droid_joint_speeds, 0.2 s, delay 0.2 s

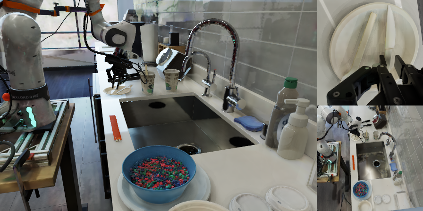R joints 26 20 17 -136 14 148 -42, 317 346 30, -25 9 -96, -91 32 26, 22. Camera 277 -892 403, 21 91 -37, 97 -22 0

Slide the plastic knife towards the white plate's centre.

[0.16, -0.53, -0.03, -0.14, -0.57, -0.06, 0.66, 0.16]
